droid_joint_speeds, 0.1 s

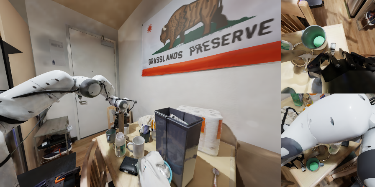R joints 18 51 11 -81 4 105 32, 518 320 55, -48 0 -88, 11 99 -7, 40. Camera 250 -452 530, 62 78 -12, 78 -62 0

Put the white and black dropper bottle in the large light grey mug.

[0.00, 0.03, 0.00, -0.04, 0.00, 0.07, 0.00, 0.53]
